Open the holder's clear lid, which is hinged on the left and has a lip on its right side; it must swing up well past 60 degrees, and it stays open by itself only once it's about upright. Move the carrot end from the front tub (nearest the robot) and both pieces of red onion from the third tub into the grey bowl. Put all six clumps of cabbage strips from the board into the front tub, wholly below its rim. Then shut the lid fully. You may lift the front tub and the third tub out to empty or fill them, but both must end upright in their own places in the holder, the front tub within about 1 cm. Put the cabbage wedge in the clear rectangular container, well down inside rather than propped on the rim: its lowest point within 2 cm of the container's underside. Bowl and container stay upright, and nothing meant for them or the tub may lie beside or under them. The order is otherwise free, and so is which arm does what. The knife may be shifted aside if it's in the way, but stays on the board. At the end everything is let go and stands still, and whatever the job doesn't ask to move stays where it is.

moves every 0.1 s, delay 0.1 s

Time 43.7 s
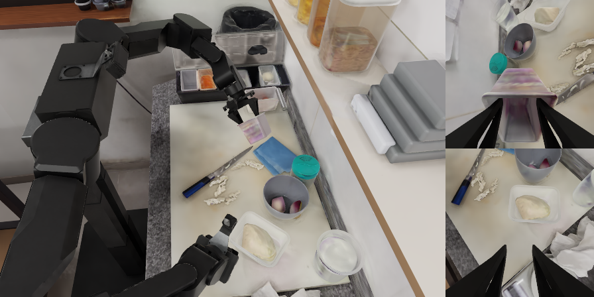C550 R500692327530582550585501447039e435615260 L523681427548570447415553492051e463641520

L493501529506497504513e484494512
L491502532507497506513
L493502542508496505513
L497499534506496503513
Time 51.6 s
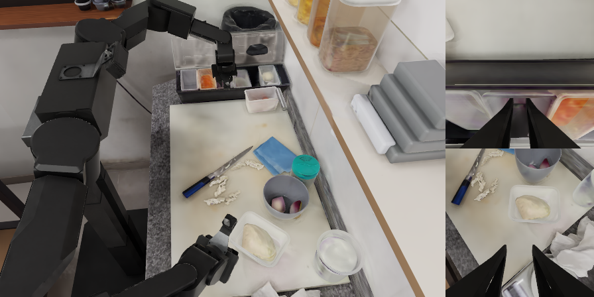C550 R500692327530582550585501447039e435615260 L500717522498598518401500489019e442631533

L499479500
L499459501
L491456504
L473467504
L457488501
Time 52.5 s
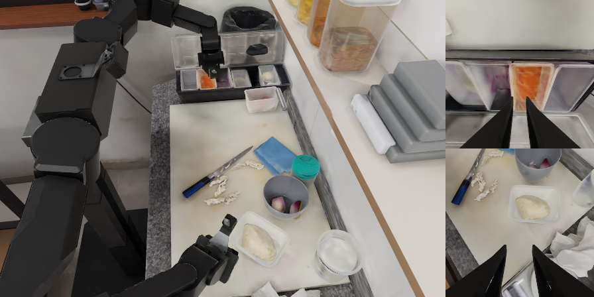C550 R500692327530582550585501447039e435615260 L485702520499599517401501488019e426622538

L462501495
L475501496
L477502497
L479502497
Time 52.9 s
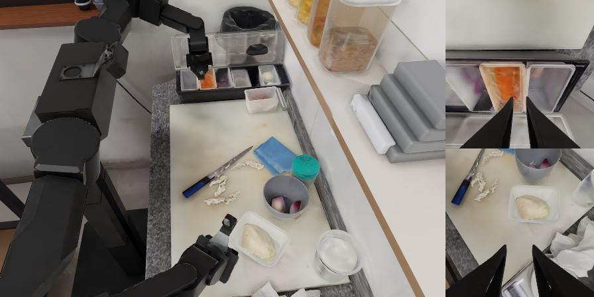C550 R500692327530582550585501447039e435615260 L475703519499599517401501489019e417620539

L475501498
L479501499
L483501498
L485501498
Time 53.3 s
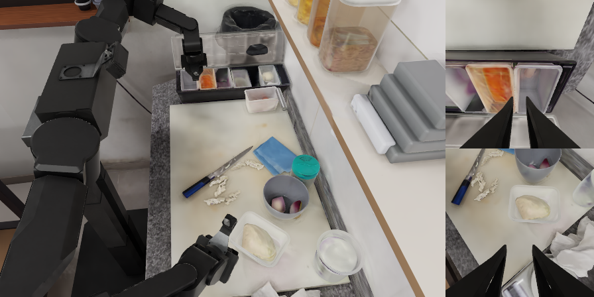C550 R500692327530582550585501447039e435615260 L470703518499599517401501489019e413619539

L484501499
L485501500
L484501500
L487500500
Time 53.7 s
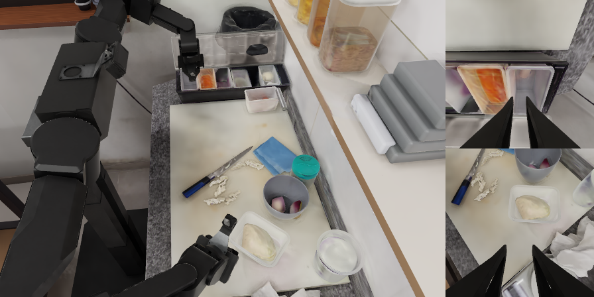C550 R500692327530582550585501447039e435615260 L467704518499599517401501489019e411618539

L489500499
L492500499
L492500500
L492500500
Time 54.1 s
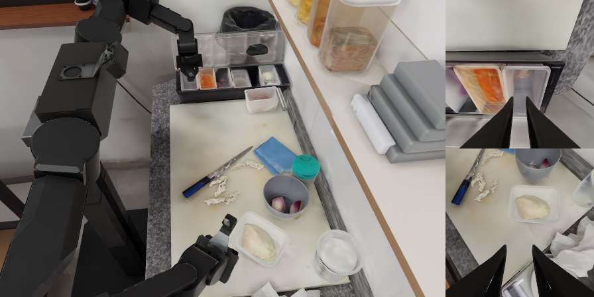C550 R500692327530582550585501447039e435615260 L466704518499599517401501489019e410618539

L493500500
L495500500
L497500500
hold
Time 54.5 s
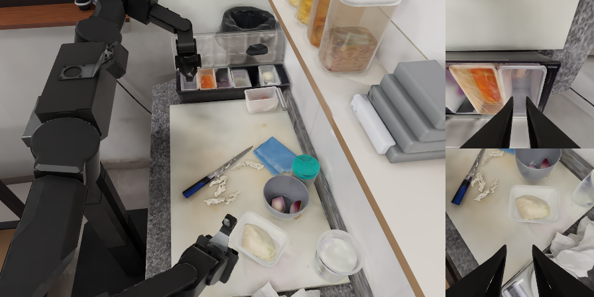C550 R500692327530582550585501447039e435615260 L464704518499599517401500490019e409617539

hold
hold
hold
L501515500
L502530501
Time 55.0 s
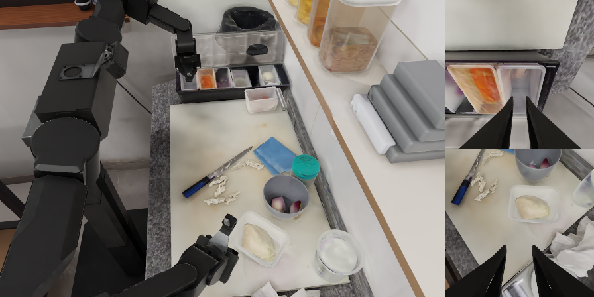C550 R500692327530582550585501447039e435615260 L464704518499598518401501490019e409617539

L500531498499501502500
L505525498
L507520500
L505515501500499501516
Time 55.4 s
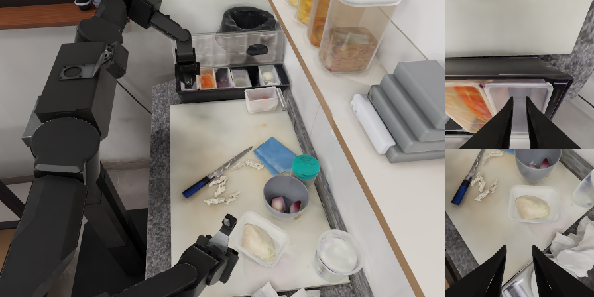C550 R500692327530582550585501447039e435615260 L463714518499599517400501491019e413620539

L505510500500500501516
L507506500500500500538
L506505500500500500531
L506504500500500500519
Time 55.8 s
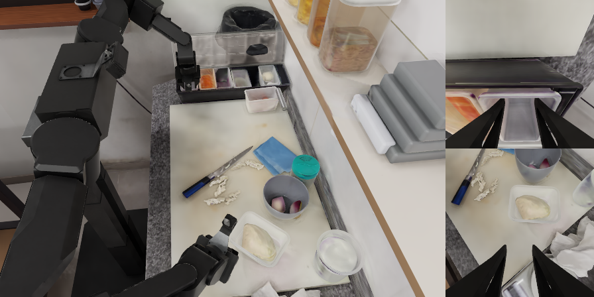C550 R500692327530582550585501447039e435615260 L463717518499599517400500491045e414621539

L505503500500500500518
L505493500500500500518
L505483500500500500518
L508465500500499499518
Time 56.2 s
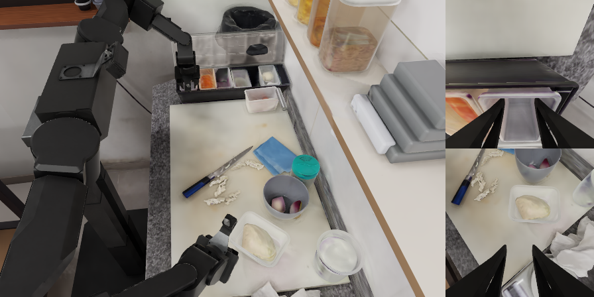C550 R500692327530582550585501447039e435615260 L462716518496598517400498491045e413620539

L509451502500499497518
L509444504501499495518
L505445503501499496518
L506467501500501496518
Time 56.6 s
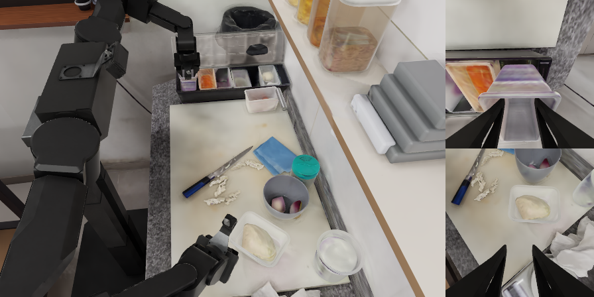C550 R500692327530582550585501447039e435615260 L462699518494598517401496490045e408617539

L506486501500501496518
L502495500500500499518
L502496500500500499518
L502497500500500499518
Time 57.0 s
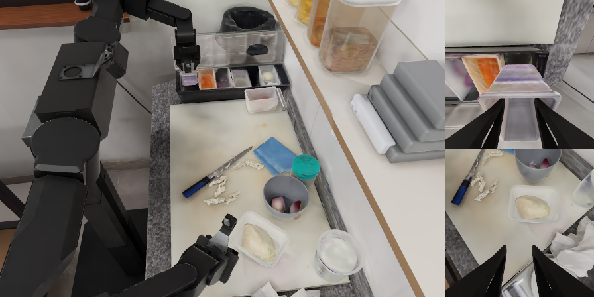C550 R500692327530582550585501447039e435615260 L463694518497599517400498491045e406615539

L502497500500500498518
L502497500500500498518
L501497501501500499518
L501498500500500499518
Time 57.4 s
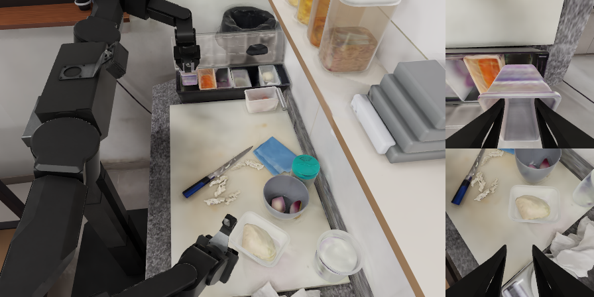C550 R500692327530582550585501447039e435615260 L464693518497599517400499491045e406615539

L501499499500500500518
L500499500500500500518
L500500499500500500518
L500499500500500500518
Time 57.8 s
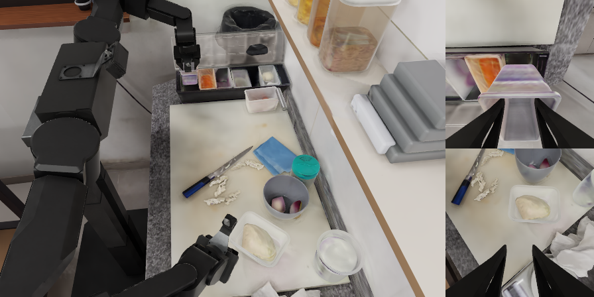C550 R500692327530582550585501447039e435615260 L464693518498599517400499491045e405615539

L500500500500500500518
L506499487499501499518
L511498472497503498518
L515498462496506497518
L514500469497506498518
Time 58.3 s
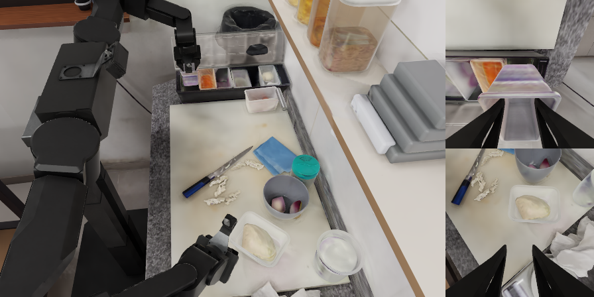C550 R500692327530582550585501447039e435615260 L465692514500599516401501490045e406616539

L514500469497506498518
L515499466497504498518
L517498457496507498518
L513500468497507498518
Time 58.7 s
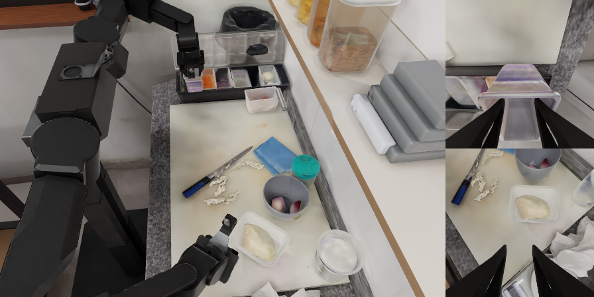C550 R500692327530582550585501447039e435615260 L470691502503599512400504493045e413618539

L511500470497506498518
L513499467497504498518
L517498457496507498518
L512499468497507498518
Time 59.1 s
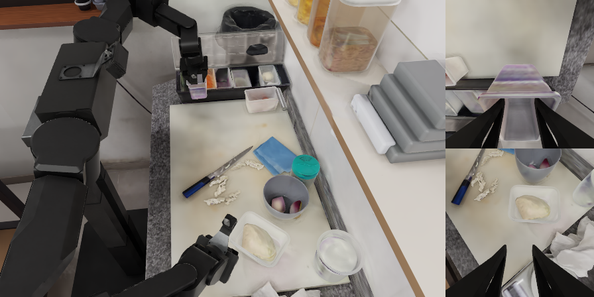C550 R500692327530582550585501447039e435615260 L475691491507599509400507497045e421620539

L511499470497505498518
L513498467497504498518
L516498457496507498518
L511499467497506498518
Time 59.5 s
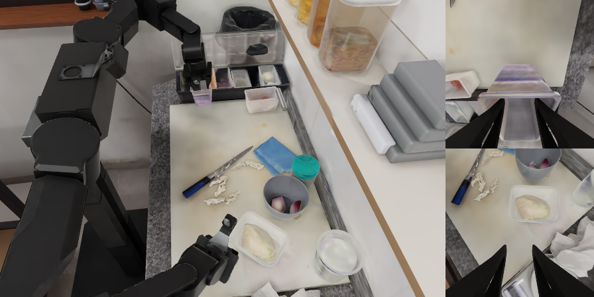C550 R500692327530582550585501447039e435615260 L480690480510599505401510501045e430622537

L509499471497505498518
L512498468497505498518e531498489
L515498458497507498518e541498485
L509500468499507499518
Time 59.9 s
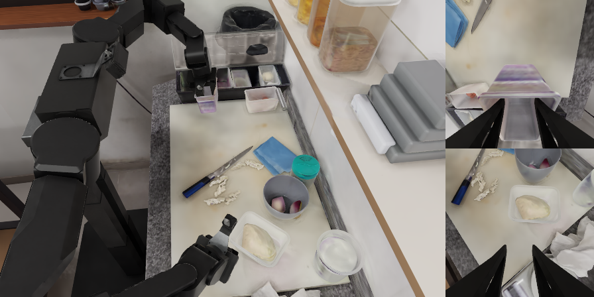C550 R500692327530582550585501447039e435615260 L485688469515599500401515504046e439624534

L506502471498506499518
L509501469497504499518
L512501459497506499518
L508502468498506499518e532496483
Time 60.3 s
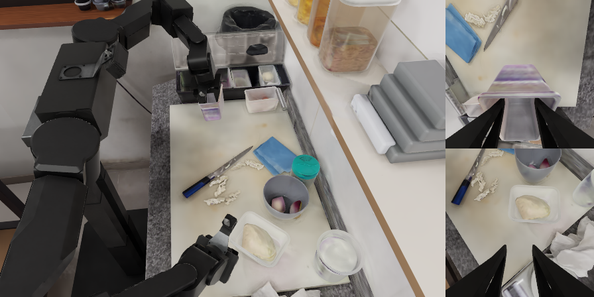C550 R500692327530582550585501447039e435615260 L489688458518598496402518508046e450624530

L509501471498505499518e529493483
L512500472499504498518
L513501460497505498518
L510502471498504499518
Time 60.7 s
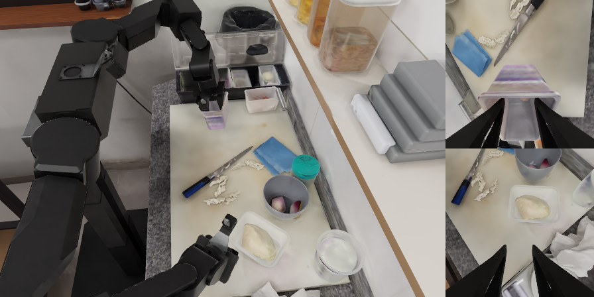C550 R500692327530582550585501447039e435615260 L493687446520597491403522513046e460623524

L512502475499503499518
L517501471498502498518e528496477
L519500460497504498518e535496469
L513501473500504499518
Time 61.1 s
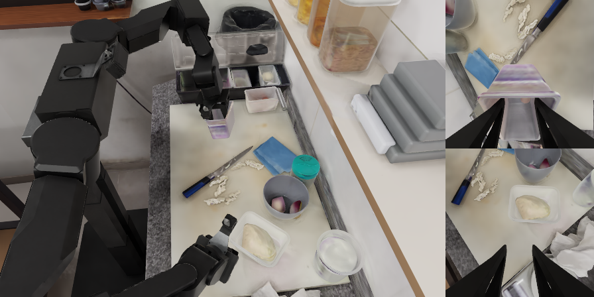C550 R500692327530582550585501447039e435615260 L497686434523596486404525516046e469624517

L513503475499502499518
L516502471498502498518
L517502460498504498518
L512502471499503499518e521498475
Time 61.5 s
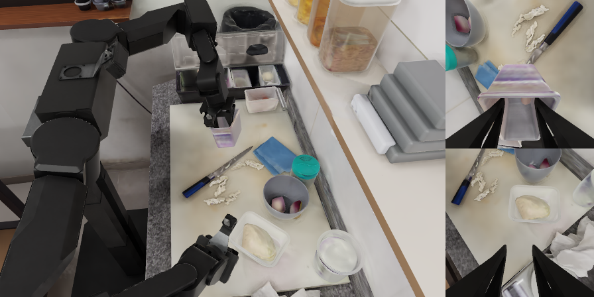C550 R500692327530582550585501447039e435615260 L501685424525595483406528520046e477624509

L513501473498502498518e518497477
L517501471499502497518
L518502462498504498518
L512502470498503499518
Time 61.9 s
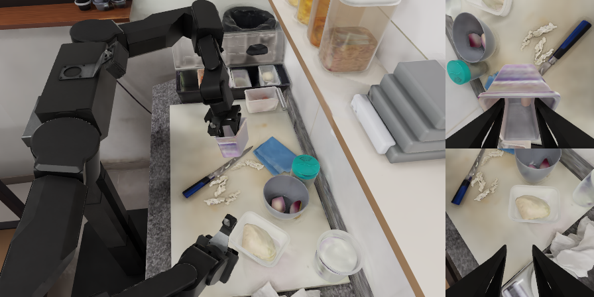C550 R500692327530582550585501447039e435615260 L506684413527594478408532522046e484623500

L514501475499501499518
L516501470498502498518
L517500461497503497518
L511500469498503498518
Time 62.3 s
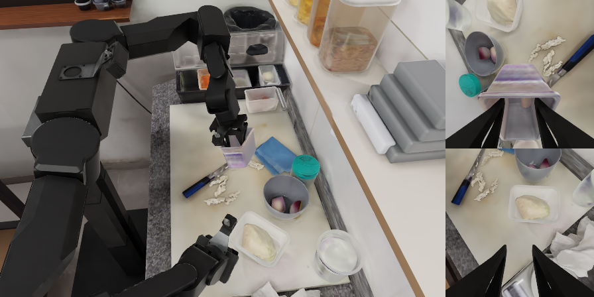C550 R500692327530582550585501447039e435615260 L510684402529592474410535525046e489624492

L511501477499501499518
L512501480499501499518
L511501477499502499518
L508501479499501499518
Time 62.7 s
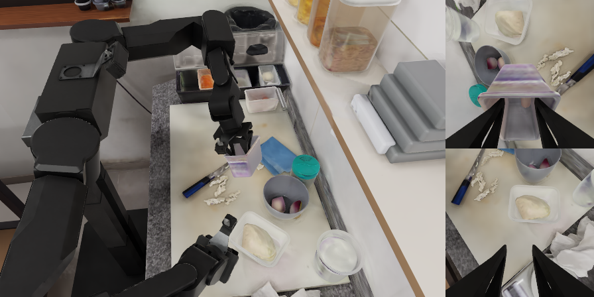C550 R500692327530582550585501447039e435615260 L513684394530591471411538527046e493624485

L508501483499500499518e506508486
L506501486499500500518e504508489
L505503486499500500518
L504504487500501500518
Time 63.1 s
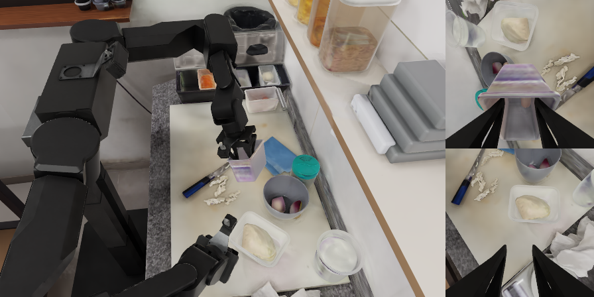C550 R500692327530582550585501447039e435615260 L516682390531590469412540527046e494625481

L503503486499501501518
L504502486499501500518
L503502489500500500518
L501503492500500501518
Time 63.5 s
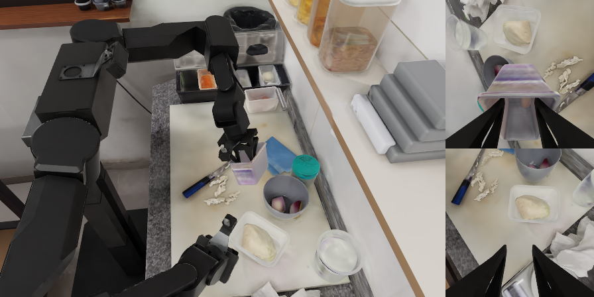C550 R500692327530582550585501447039e435615260 L517682387532589468413541528046e495625479

L501503494500500501518
L502503494500500501518
L501503494500500501518
L501503494500500500518
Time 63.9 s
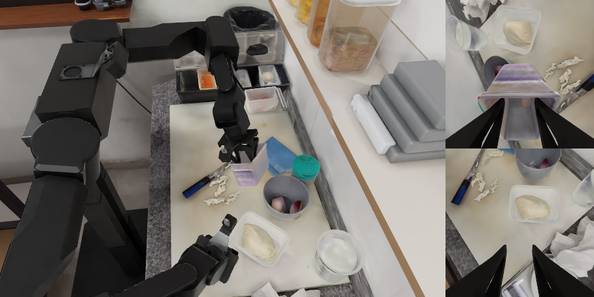C550 R500692327530582550585501447039e435615260 L517683387532589469413541528046e495625478

L499503495500500501518
L499502497500500501518
L501501499500500500518
L500500499500500500518
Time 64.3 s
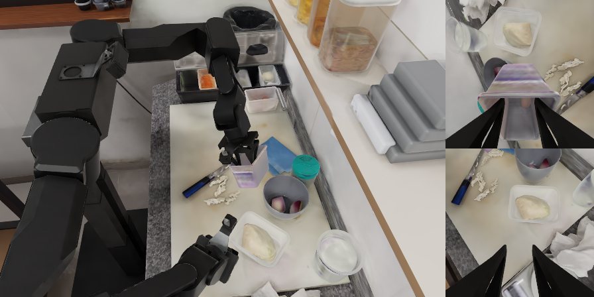C550 R500692327530582550585501447039e435615260 L517683386531590468413540528046e496626477

L500500500500500500518
L500500499500500500518
L511500490496500498518
L523499479491500496518
L521500483493499497518
L522500484494499496518
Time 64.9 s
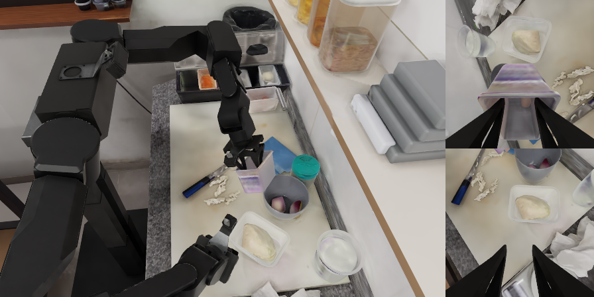C550 R500692327530582550585501447039e435615260 L522683380534586461414545525046e496628475

L527499481492499495518
L521500484494499497518
L522500484494499497518
L527498480491499495518
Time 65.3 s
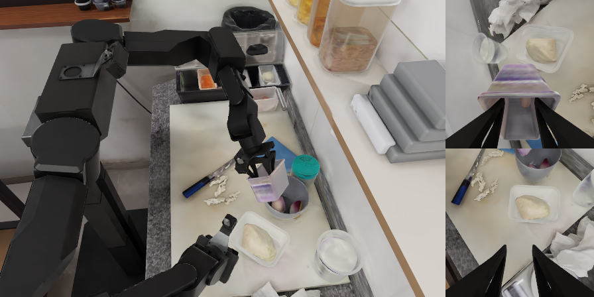C550 R500692327530582550585501447039e435615260 L530683373538579453417552521046e497631470

L523500484494498496518
L513501488491499496518
L510500487485500492518e495528505
L507504490483499493518e493535508
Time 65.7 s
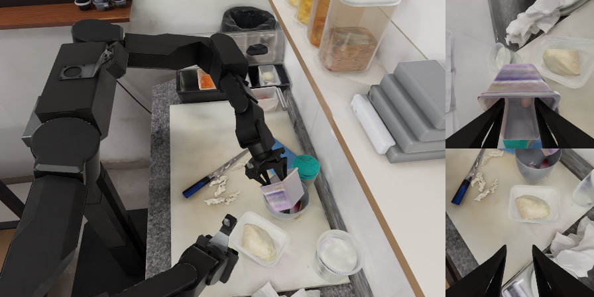C550 R500692327530582550585501447039e435615260 L538681365545568442423562512046e498635467

L504506492483499494518
L503502499484499492518
L502501506484499492518
L499504511484500492518
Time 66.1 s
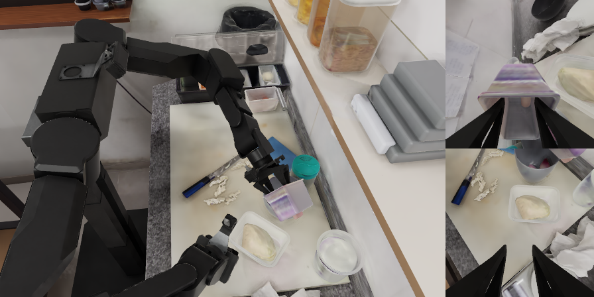C550 R500692327530582550585501447039e435615260 L540682359553544427431572494046e495648468

L496505511484500492518
L494504512484500493518
L492503513484500493518
L494501515484499492518e479533513
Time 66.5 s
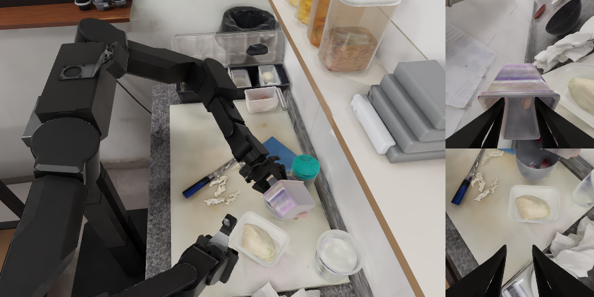C550 R500692327530582550585501447039e435615260 L540682361556518419440576475046e489661472

L494500515484500492518e479532510
L496501516483499493518
L499503518484498492518
L502508520486497493518
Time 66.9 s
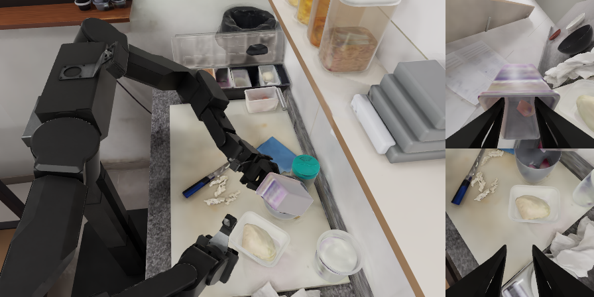C550 R500692327530582550585501447039e435615260 L536679363555488418449574455046e482673473

L502510519489497494518
L501507514492498495518
L501505512494499496518
L499503510493499496518
